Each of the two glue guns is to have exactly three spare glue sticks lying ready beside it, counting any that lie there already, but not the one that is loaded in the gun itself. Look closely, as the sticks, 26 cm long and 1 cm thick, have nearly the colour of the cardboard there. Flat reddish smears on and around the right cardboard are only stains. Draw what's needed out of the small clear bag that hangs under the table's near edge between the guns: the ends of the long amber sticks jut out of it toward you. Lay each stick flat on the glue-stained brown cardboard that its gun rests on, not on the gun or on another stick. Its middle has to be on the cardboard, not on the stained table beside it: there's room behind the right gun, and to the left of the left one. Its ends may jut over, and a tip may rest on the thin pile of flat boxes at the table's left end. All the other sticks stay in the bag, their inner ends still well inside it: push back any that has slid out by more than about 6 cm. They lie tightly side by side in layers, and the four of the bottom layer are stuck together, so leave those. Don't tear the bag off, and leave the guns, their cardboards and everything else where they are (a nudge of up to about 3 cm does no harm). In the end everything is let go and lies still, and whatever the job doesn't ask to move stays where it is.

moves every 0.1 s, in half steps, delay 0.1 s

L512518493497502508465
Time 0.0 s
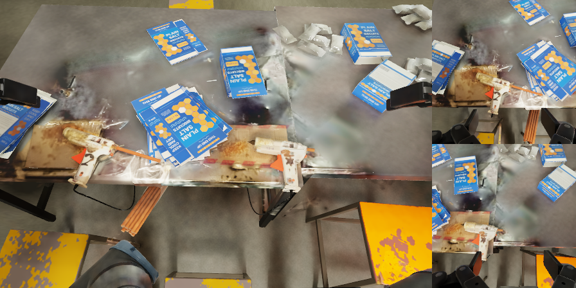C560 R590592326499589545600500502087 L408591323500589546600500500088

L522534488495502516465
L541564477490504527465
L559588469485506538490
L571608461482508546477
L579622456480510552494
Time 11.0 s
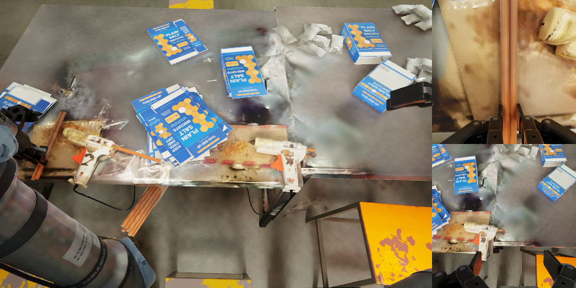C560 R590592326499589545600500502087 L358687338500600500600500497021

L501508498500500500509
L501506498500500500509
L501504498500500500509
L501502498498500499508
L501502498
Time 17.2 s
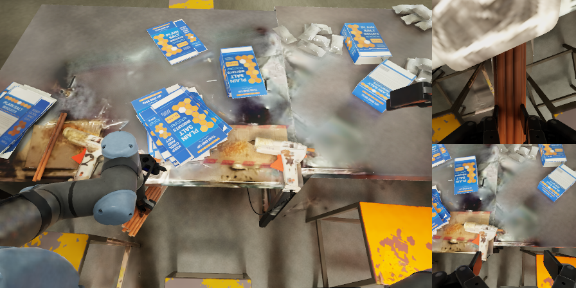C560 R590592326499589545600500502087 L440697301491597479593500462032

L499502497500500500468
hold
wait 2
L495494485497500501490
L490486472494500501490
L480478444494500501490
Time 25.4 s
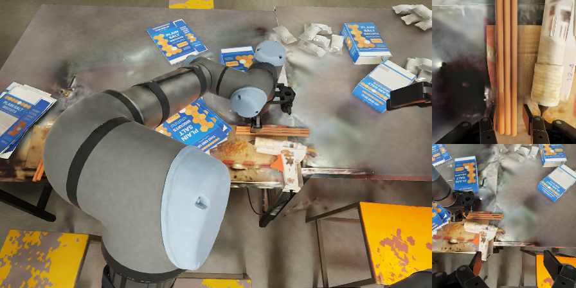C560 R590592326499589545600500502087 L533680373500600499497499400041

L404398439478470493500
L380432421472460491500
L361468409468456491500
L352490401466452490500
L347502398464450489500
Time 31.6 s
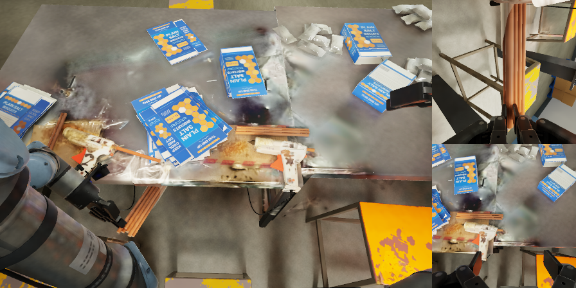C560 R590592326499589545600500502087 L431695290563565458569428493011

L449466381
L450466376
L452456380504502501490
L455446387509502504490
L465422418524504511490
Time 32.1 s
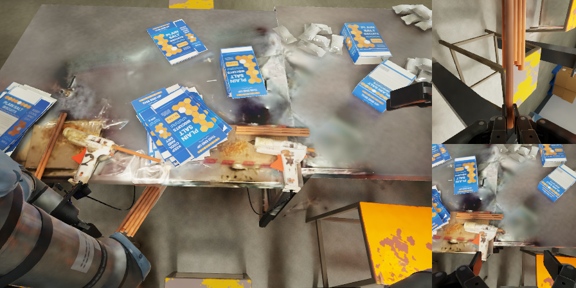C560 R590592326499589545600500502087 L423689272563565458569428492011

L477400447538504518490
L464394493546502525490
L450394529549500532490
L419422569541494536490
L390446598531490540490
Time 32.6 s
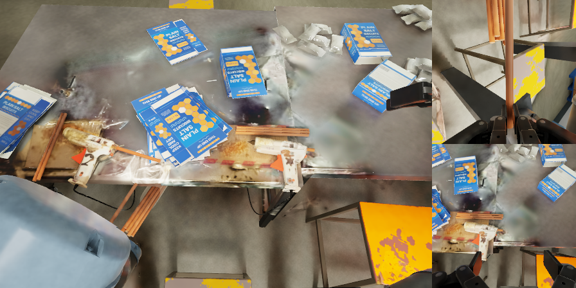C560 R590592326499589545600500502087 L417676267555578470576438479011

L372468619521486540490
L359482632517482540490
L352490638513480539490
L350496641513480539490
L349498643513480539490
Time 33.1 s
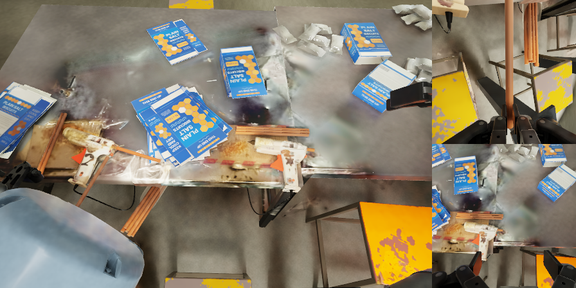C560 R590592326499589545600500502087 L398671284539591484589459479011

L349500643513480539490
L349500643511480538490
L349500643511478538490
L349500643511478538490
L348500642510478540490
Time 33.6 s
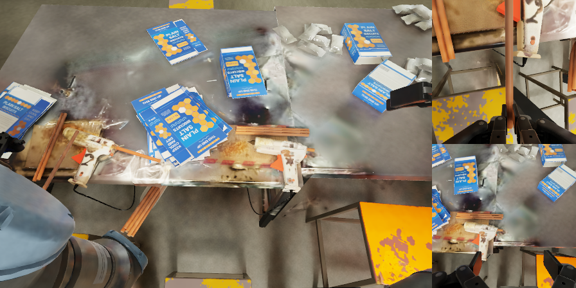C560 R590592326499589545600500502087 L375670305520598493597479487011

L355516634510482535490
L365532627508484532490
L390550602506488523490
L413566582505492515490
L442556553502494508490
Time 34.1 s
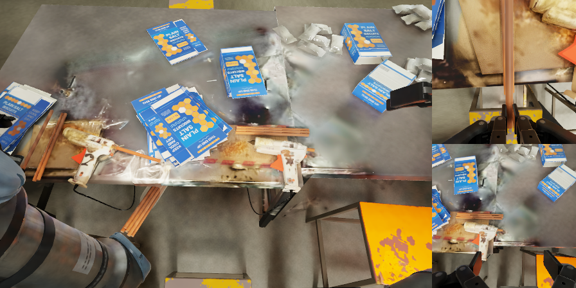C560 R590592326499589545600500502087 L355673324503600499600497495011

L465542532
L480526516
L490514508
L493508503
L497504501
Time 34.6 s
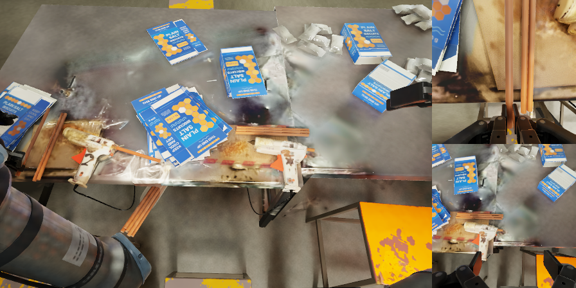C560 R590592326499589545600500502087 L349679330500600500600500497011

hold
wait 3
L500516500
L498532499
L497542501
L498548499
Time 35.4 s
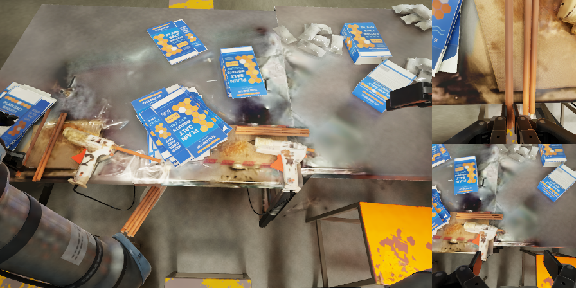C560 R590592326499589545600500502087 L349681330500600500600500498011

L498544499
L498538499
L498528499
L498520499
L499514497500500500514
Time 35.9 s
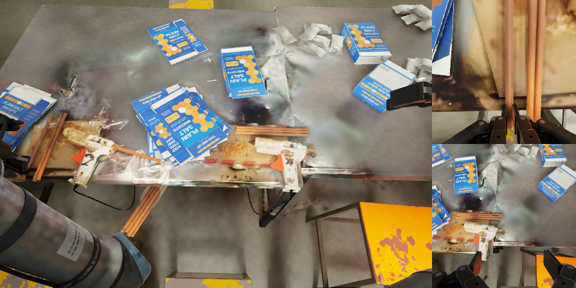C560 R590592326499589545600500502087 L348687330500600500600500497011

L501510498500500500508
L501506498500500500508
L501504498500500500508
hold
hold
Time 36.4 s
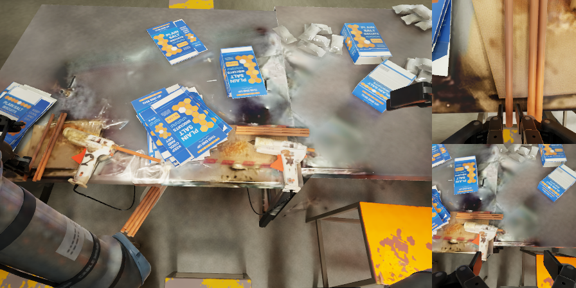C560 R590592326499589545600500502087 L348688330500600500600500497020

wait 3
L498482499
L499462502
L499432502
L498404503
L499386502502500501540
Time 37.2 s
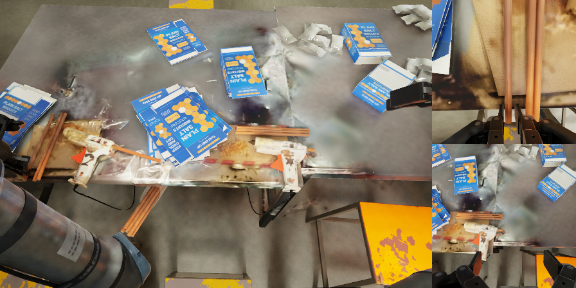C560 R590592326499589545600500502087 L349685330501600499600499497019

L499374502502500501540
L499370502502500501540
L499368502500500500540
L500380500500500500540
L500392500500500500532
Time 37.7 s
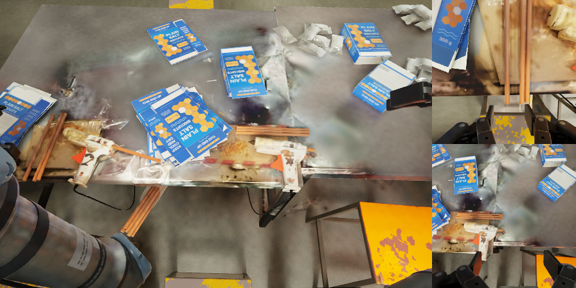C560 R590592326499589545600500502087 L348667330500600500600500497053

L500422500500500500521
L500446500502500501521
L500468500502500501512
L499482502
L501488503
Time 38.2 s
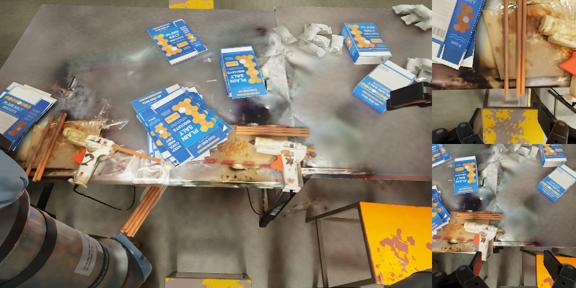C560 R590592326499589545600500502087 L348657330501600500600499497080

L501492503
L501494503
L502496501
hold
hold
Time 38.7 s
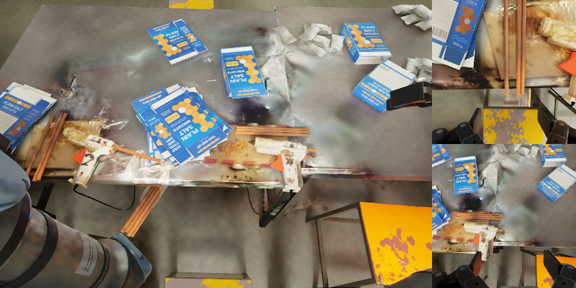C560 R590592326499589545600500502087 L348656330500600500600500497080

hold
hold
hold
hold
hold
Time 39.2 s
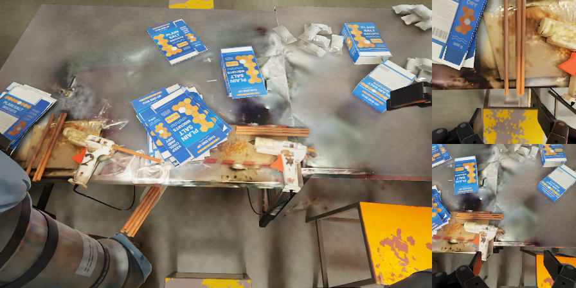C560 R590592326499589545600500502087 L349655330500600500600500497080

hold
hold
hold
hold
hold
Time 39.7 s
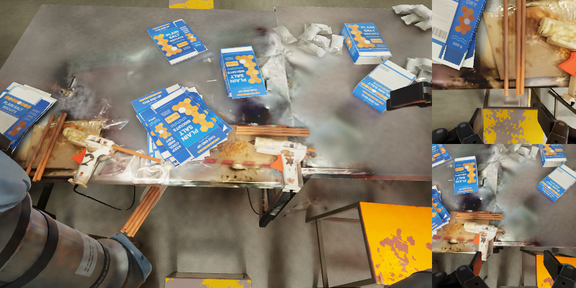C560 R590592326499589545600500502087 L349655330500600500600500497080

hold
hold
hold
hold
hold
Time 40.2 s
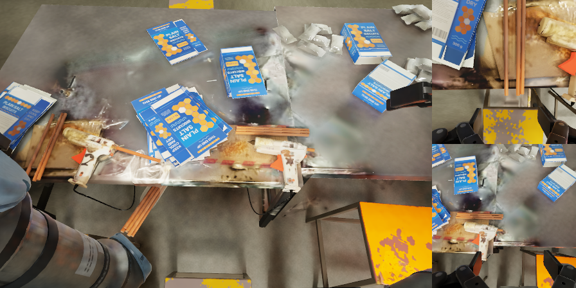C560 R590592326499589545600500502087 L349655330500600500600500497080

done
